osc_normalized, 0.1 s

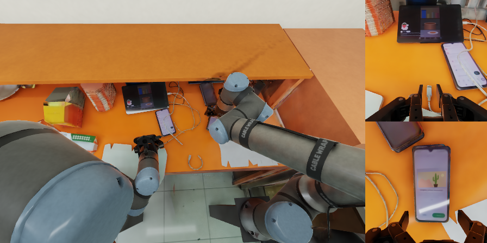R 447 -235 73, 5 -2 -100, -38 -93 0, 87. L 367 122 49, 75 12 -65, 16 -99 0, 28. Camera 71 -7 759, 48 -5 -87, -6 -100 3

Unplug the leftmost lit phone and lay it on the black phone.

[0.000, 0.000, 0.000, 0.000, 0.000, 0.000, -1.00, -0.003, -0.002, 0.006, 0.000, 0.000, 0.000, 0.36]
